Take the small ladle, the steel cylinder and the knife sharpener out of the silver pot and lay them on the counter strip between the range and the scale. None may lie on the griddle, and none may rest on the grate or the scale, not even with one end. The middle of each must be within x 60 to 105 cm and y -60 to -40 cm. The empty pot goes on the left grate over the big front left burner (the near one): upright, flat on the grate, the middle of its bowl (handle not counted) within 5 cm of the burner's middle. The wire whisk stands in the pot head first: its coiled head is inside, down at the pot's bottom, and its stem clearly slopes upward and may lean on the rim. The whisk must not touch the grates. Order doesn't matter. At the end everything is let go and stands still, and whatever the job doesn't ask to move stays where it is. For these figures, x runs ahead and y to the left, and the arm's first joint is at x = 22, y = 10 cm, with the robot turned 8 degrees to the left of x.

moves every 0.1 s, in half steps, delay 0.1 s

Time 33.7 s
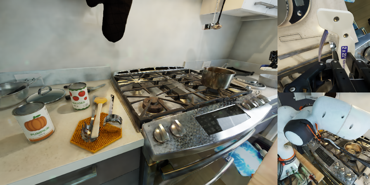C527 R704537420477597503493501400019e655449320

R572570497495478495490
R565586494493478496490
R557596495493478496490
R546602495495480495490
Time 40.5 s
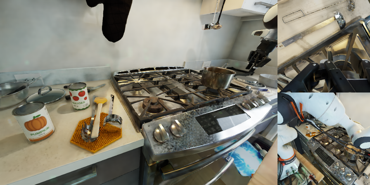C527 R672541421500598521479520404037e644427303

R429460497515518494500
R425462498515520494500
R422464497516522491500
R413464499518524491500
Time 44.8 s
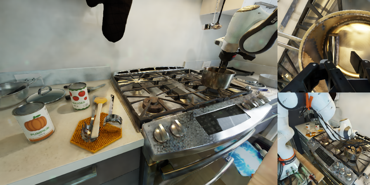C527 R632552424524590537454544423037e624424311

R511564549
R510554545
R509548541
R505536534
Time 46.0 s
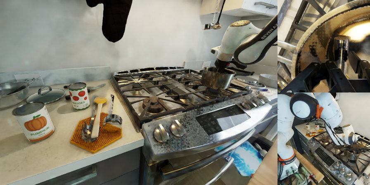C527 R634563431523590538453544423033e628432321

R501504502500500500475
R499504498500500500475
R499504498500500500475
hold
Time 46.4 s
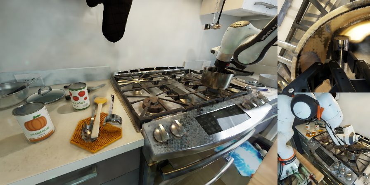C527 R634563432523590538454544423024e628433321

R499502498
R499502498
R499502498
R495484489
R491466482
R483434469
R478402458496500501490
R482370449489500505490
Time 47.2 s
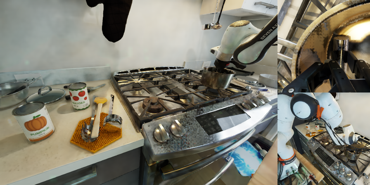C527 R633562432522590538453544424024e628432320

R492350440481500505490
R503344435473498508490
R508346431468496511490
R506392438473496508490
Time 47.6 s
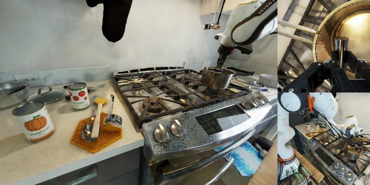C527 R630546431518592534450538422024e627424311

R501434452482494503490
R496472464490494501490
R492492471492494502490
R494494472492496502490
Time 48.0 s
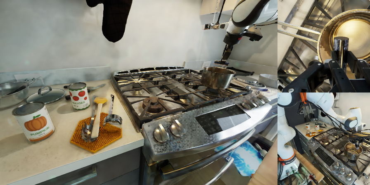C527 R632533427515595526449530420024e624419304

R495492474492496502490
R496490478494496500490
R498490484
R499490488
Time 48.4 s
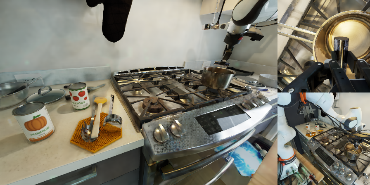C527 R631533424514596524450527418024e624419303

R500494492
R501496496
hold
hold
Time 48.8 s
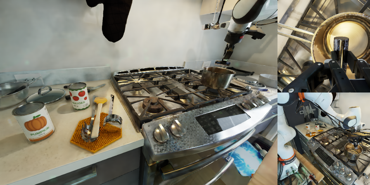C527 R631532423514596523451527417024e623418302

R501502504
R501502504
R501502504
R501502504
R501502504
R501502504
R501502504
R523502508501504502490
R547502512499508504490
R574502519497512505490
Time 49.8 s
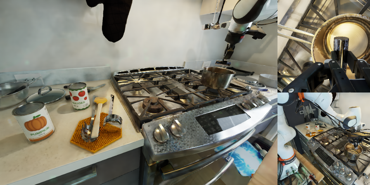C527 R632532423515596523450527418024e623418302

R590502525496514507490
R591504529494514508490
R590506531494514510490
R588506534494514510490
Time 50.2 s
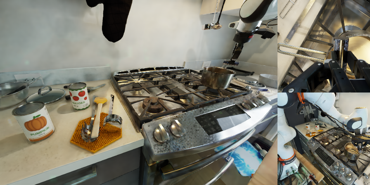C527 R646531424515597520443525421024e627420303

R588506534494514510490
R564506528496508507490
R564508530496508507490
R568508529494510508490
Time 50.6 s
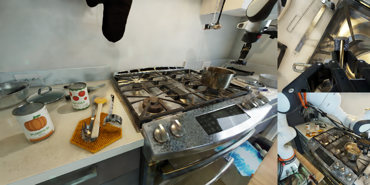C527 R659531426513598517437521425024e633423306

R581506531494512508490
R566506527496510507490
R570512528496510507490
R575516529494512508490
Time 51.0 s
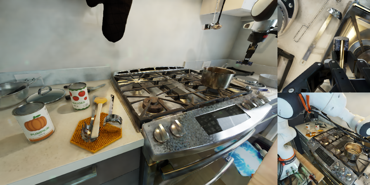C527 R668531428512598514433518428024e637427309

R583516531494514508490
R566514529496510507490
R567524531496512507490
R571532530494514510490
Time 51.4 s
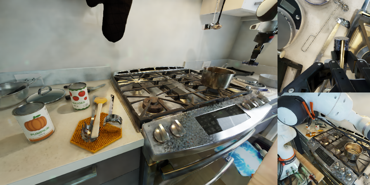C527 R681532430510599510428515432024e643433313

R581536531494516510490
R564532530496512507490
R558548530496512507490
R552562531493514506490
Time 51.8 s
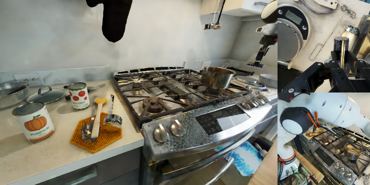C527 R691536431507599508423510437024e648440317

R556574530491516507490
R543560528493514506490
R532572526495516505490
R525582524495516505490
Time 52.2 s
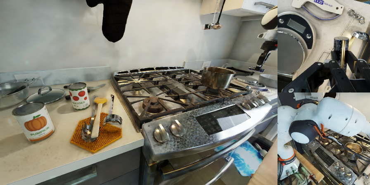C527 R699544433504600504419506442024e652449322

R522594521493518504490
R517576518495514504490
R516582519496514501490
R513582517496514501490
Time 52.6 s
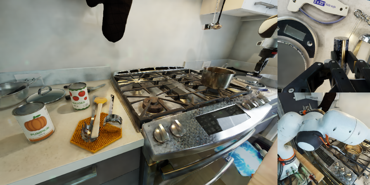C527 R702555434501600502416502446024e654458326

R513582515496512501490
R510572514496510501490
R508566512498508499490
R505556511498508499490
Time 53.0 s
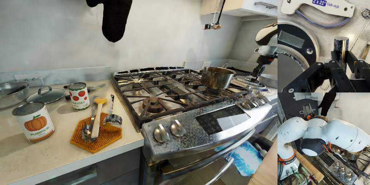C527 R703565434500600501414500449024e656466328

R503548512499506496490
R501542512499506496490
R503538512499504496490
R504530513501504496490
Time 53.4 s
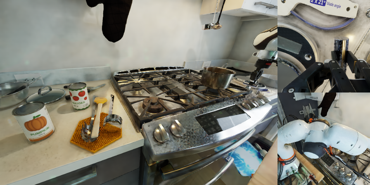C527 R703570434499600500414499450024e656470330

R506528513501504496490
R505528511501504496490
R505532511501504496490
R505534511500504494490
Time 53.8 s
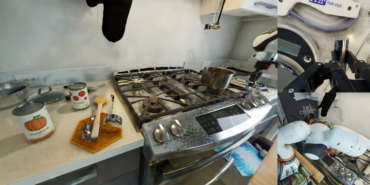C527 R703572434498600499413498450024e656472330

R506528513500504494514e485520514
R504522513502504493509
R504516513503504495509
R501514512
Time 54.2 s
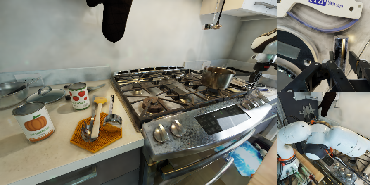C527 R703575434499600499413498451032e655473331

R503512510
R504514507
R502512508
R500510506
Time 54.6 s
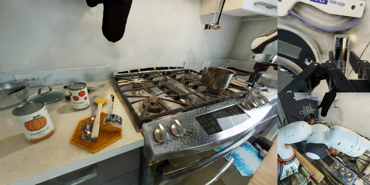C527 R704575435500600500413500451033e655473331

R499508504
R501504502
hold
hold
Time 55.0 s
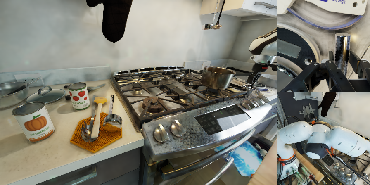C527 R703576436500600500412500452033e654474332

hold
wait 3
R499476498
R499450498
R488430516502512501506
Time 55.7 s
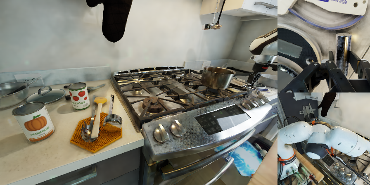C527 R704576436501600501412501452033e654474332

R474416532505524503506
R459430540505534505500
R455452541504534505500
R458472535502532506500
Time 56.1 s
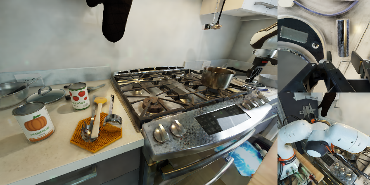C527 R702566442501600506407503463039e653472332

R472486518499522504500
R481494514499520504500
R489498511499518504500
R489500511501516502500
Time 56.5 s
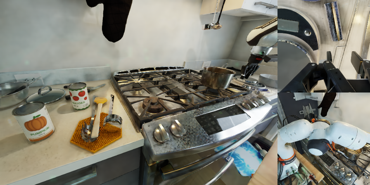C527 R697564447500600508403502475039e651472334

R489500511501514502500
R487498514501512502500
R488498516501512502500
R490498517501512502500
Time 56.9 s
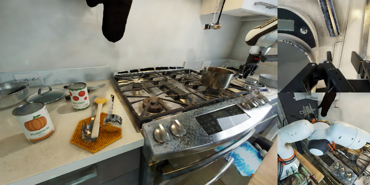C527 R696564449499600509402501481039e650473334

R493500512500510500500
R495500505498506501500
hold
hold
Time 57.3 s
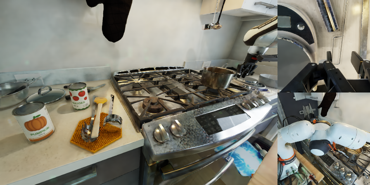C527 R695563451499599511401501486039e649475335

R500500494
R498500494
R498500494
R497498497
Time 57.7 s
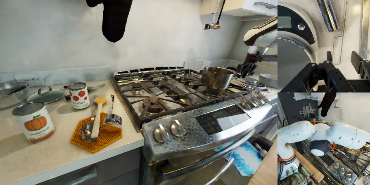C527 R695563451499599510401501487039e649476336

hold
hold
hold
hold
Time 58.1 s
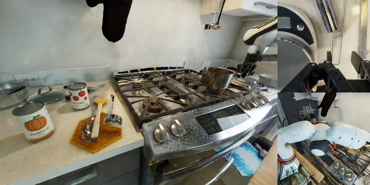C527 R694563451499600510401500487039e648476336

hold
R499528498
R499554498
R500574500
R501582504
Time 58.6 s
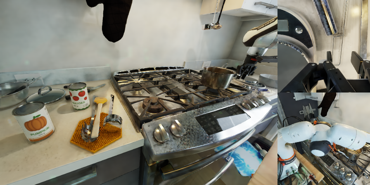C527 R694567450498600508401499487039e649478336

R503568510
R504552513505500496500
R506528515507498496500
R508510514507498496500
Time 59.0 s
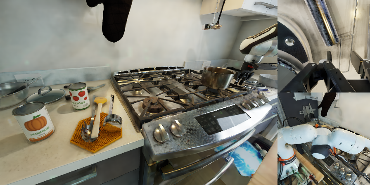C527 R693578449498600507401499488039e649483337

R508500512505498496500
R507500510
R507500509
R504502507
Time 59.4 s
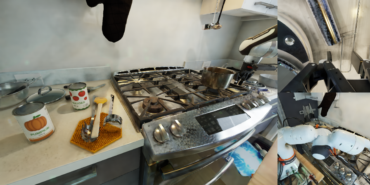C527 R694578450498600508401499488039e649484337

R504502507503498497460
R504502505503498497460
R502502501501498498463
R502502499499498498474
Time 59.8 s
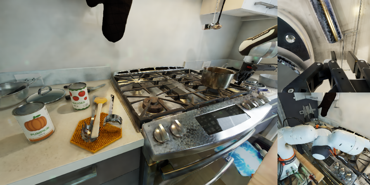C527 R694578451499599510401500488021e648485337

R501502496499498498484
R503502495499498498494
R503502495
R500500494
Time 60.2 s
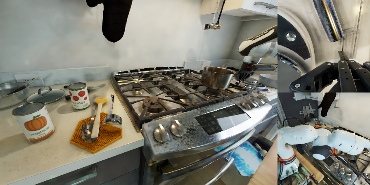C527 R694578452499599511401501487000e648485337

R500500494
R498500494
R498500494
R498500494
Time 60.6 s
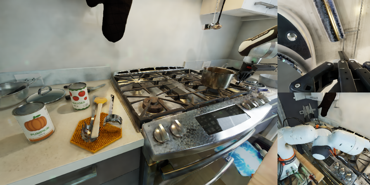C527 R695578452500599511401501487000e648485337

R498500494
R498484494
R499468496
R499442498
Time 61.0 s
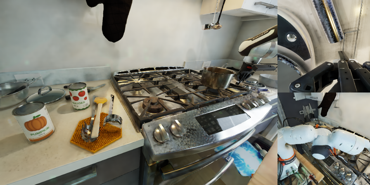C527 R694578451500599510401501486000e649483337

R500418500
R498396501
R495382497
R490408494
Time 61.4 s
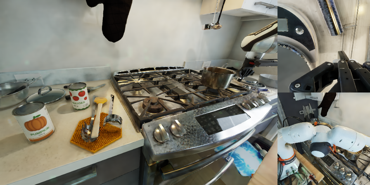C527 R695571451501599511401503486000e649479336

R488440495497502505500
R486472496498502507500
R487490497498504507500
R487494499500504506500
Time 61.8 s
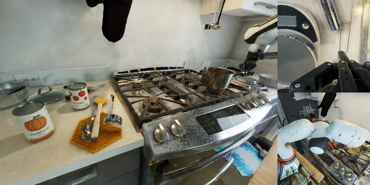C527 R696560451502599510401504485000e648473335

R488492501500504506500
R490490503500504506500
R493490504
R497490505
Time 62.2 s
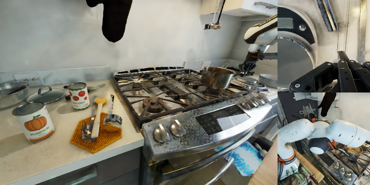C527 R695561450500600509401502486000e649472335

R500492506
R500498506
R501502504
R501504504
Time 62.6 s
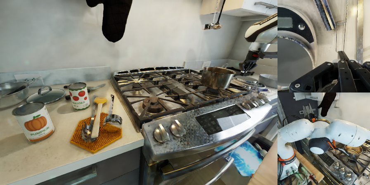C527 R694559450499600509401500487000e649472335

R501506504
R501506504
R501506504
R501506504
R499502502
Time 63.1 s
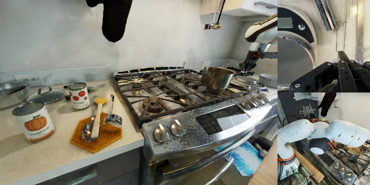C527 R694559450499600509401500488000e649473335

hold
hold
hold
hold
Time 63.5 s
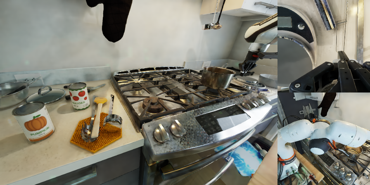C527 R694560451499600510401500487000e649473335

hold
hold
R496524495498496499536
R490546493495494497536
R485574490493492498532
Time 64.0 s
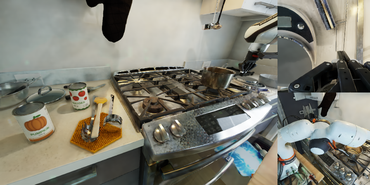C527 R694560451499600509401500487008e648474336

R484594488491490496523
R492578492493492496513
R504566499496494493500
R512552505500496492500
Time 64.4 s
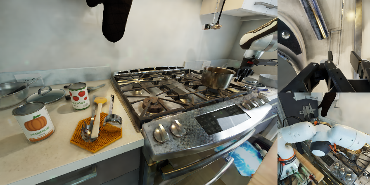C527 R689572448496600504401497485036e648479337

R517542508502496491500
R519538507502496491500
R519526507502496491500
R519516507502496491500
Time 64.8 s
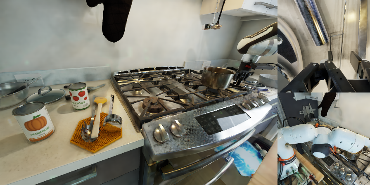C527 R689577448496600504401497484036e647483338

R517508508502496491500
R516506504502498493500
R516506504502498493500
R516506504502498493500
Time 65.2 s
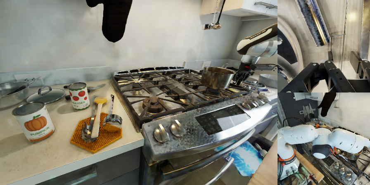C527 R690579449497600504401497484036e647484338

R513506503500498494464
R506504500501498496464
R504502501499498498467
R501500502499500498477
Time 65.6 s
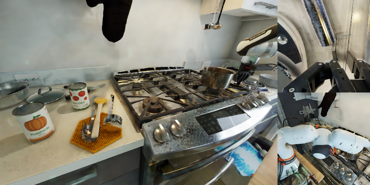C527 R691579449499600505401500483021e647485338

R500500500500500500479
R498500501500500500479
R499500498500500500479
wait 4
R499482498
R499466498
R499438498
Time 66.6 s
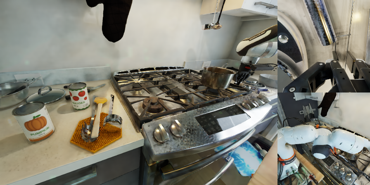C527 R691579450500600505401501483020e647485338

R497412497
R495390491
R491378484495500504490
R488406478493500504490
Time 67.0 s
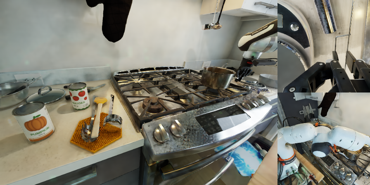C527 R693571452502600508402503483020e647481338

R485440475493502506490
R483474476494502508490
R485492475494502508490
R485496477494502508490
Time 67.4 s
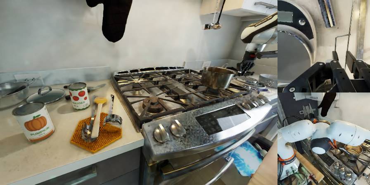C527 R693560452503600508402505482020e646475337

R486492479494502508490
R487488483496502507490
R489488491497502505490
R490490494
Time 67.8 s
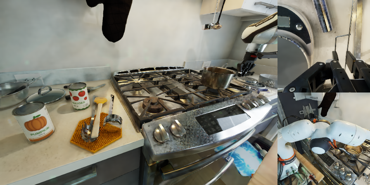C527 R692560450501600505402502482020e647474337

R493496498
R496502501
R499504502
R502504501
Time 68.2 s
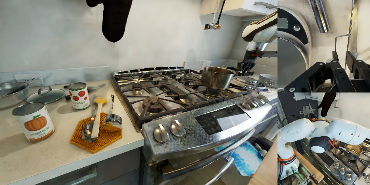C527 R691559449500600504402501483020e647472336

R503504503
R503502503
R503502503
R503502503
R503502503
R503502503
R503502503
R492478502504492501490
R484454500507484502490
R464414498509472504490
R449380489512462505490
R422372480514452504490
